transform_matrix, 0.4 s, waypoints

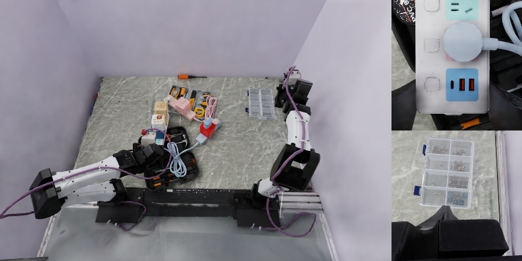R 425 -403 214, 86 4 -52, 4 -100 -1, 0. L 171 173 76, 67 -4 -74, -7 -100 0, 79. Camera -192 -40 976, 50 1 -87, 2 -100 0
right matrix: 0.515 0.037 0.856 0.425 0.010 -0.999 0.038 -0.403 0.857 -0.011 -0.515 0.214; gripper: 0.000
left matrix: 0.743 -0.067 0.666 0.171 -0.052 -0.998 -0.042 0.173 0.667 -0.004 -0.745 0.076; gripper: 0.079

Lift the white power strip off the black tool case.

left matrix: 0.729 -0.060 0.682 0.175 -0.051 -0.998 -0.034 0.174 0.683 -0.010 -0.731 0.078; gripper: 0.038
